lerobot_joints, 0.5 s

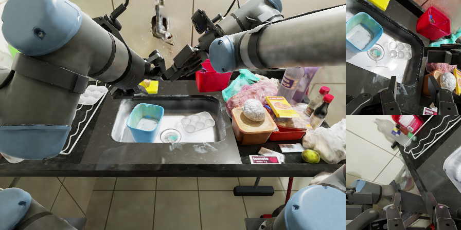R joints -62 -85 -123 -43 146 -12, 356 -19 293, -23 82 -53, 64 -28 -71, 36. L joints -117 -50 -138 -38 92 -53, 275 26 319, 64 -29 -71, 24 -80 55, 45. Camera -155 -36 613, 73 2 -68, 1 -100 -2
{"right_j1.pos": -62.0, "right_j2.pos": -84.9, "right_j3.pos": -123.3, "right_j4.pos": -42.8, "right_j5.pos": 146.2, "right_j6.pos": -11.5, "right_grip.pos": 41, "left_j1.pos": -116.9, "left_j2.pos": -49.6, "left_j3.pos": -137.6, "left_j4.pos": -38.2, "left_j5.pos": 92.3, "left_j6.pos": -53.5, "left_grip.pos": 51}

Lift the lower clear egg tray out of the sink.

{"right_j1.pos": -61.8, "right_j2.pos": -87.7, "right_j3.pos": -122.3, "right_j4.pos": -42.3, "right_j5.pos": 141.7, "right_j6.pos": -16.2, "right_grip.pos": 41, "left_j1.pos": -116.6, "left_j2.pos": -49.6, "left_j3.pos": -137.8, "left_j4.pos": -37.9, "left_j5.pos": 92.0, "left_j6.pos": -53.5, "left_grip.pos": 51}
